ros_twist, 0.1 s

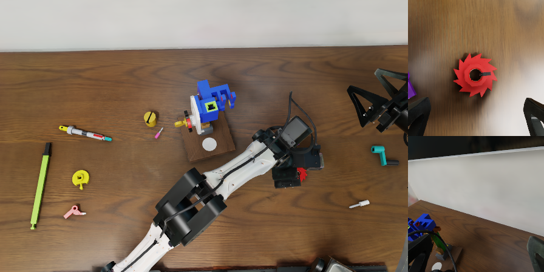R 376 -295 393, 82 56 -13, 54 -82 -20, 88. L 296 -221 54, -3 -49 -87, -100 4 1, 85. Camera 50 42 932, 38 -1 -93, -3 -100 0

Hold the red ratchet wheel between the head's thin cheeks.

right_twist: {linear: {x: 0.000, y: 0.000, z: 0.000}, angular: {x: 0.00, y: 0.00, z: 0.00}}
right_gripper: {position: 0.090}
left_twist: {linear: {x: -0.005, y: 0.004, z: -0.001}, angular: {x: 0.00, y: 0.00, z: 0.00}}
left_gripper: {position: 0.084}
